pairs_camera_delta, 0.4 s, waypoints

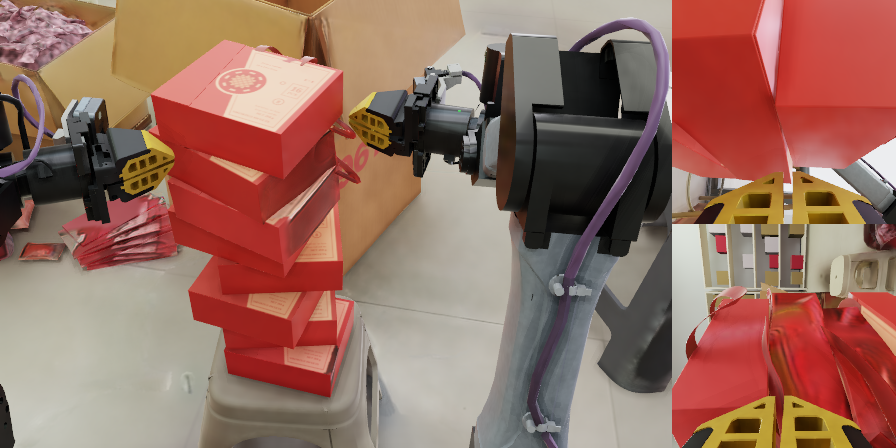R 28 -128 761, -93 -19 30, 6 73 68, 0. L -186 -71 682, 91 -20 37, 10 -75 -66, 0. Camera 618, 1 -74 -68

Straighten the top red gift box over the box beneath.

R: position x=-8 y=-39 z=-7 rotation rx=-3.7 ry=+3.6 rz=+1.6 | L: position x=+1 y=-30 z=-14 rotation rx=-1.9 ry=+0.2 rz=+0.5
